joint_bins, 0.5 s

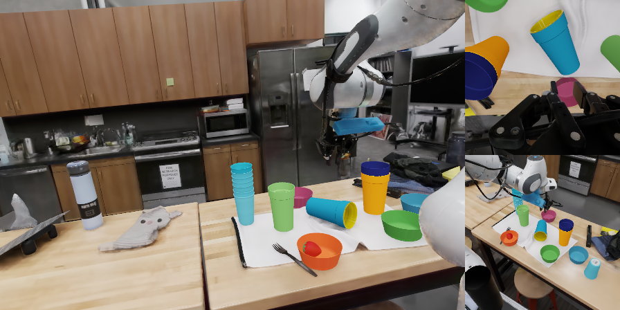R joints -10 -10 0 -135 3 139 -6, 530 -89 214, 23 -1 -97, 11 99 2, 31. Camera -207 435 494, 94 -23 -25, -27 -96 -10

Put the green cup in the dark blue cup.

138 145 140 147 135 105 163 92
